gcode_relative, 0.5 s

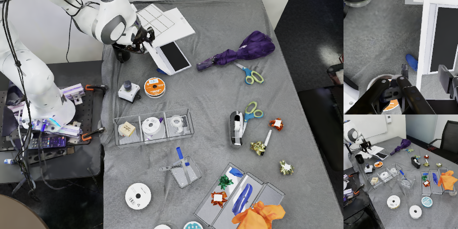R 395 251 153, 29 14 -95, 86 39 32, 48. Camera 453 -558 1071, 3 45 -89, 100 -7 0

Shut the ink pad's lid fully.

G91 G1 X-0.2 Y0.7 Z-0.2 A0.0 B0.0 C0.0 S47.6
